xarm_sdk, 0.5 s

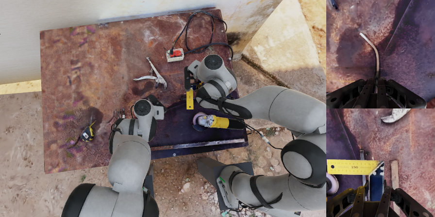R 539 -159 76, 0 0 -100, 99 -11 0, 39. L 404 141 22, 0 0 -100, -78 -63 0, 4. Camera 274 74 1086, 16 -2 -99, -13 -99 0
right.set_servo_cartesian([539.5, -158.5, 76.0, 179.9, 0.0, 83.4])
right.set_gripper_position(368)
left.set_servo_cartesian([403.9, 141.2, 21.8, 179.7, -0.1, -51.0])
left.set_gripper_position(40)

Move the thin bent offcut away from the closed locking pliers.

right.set_servo_cartesian([506.0, -112.7, 75.5, 180.3, -0.2, 97.3])
right.set_gripper_position(0)
left.set_servo_cartesian([453.7, 188.0, 59.9, 180.0, 0.1, -50.6])
left.set_gripper_position(0)
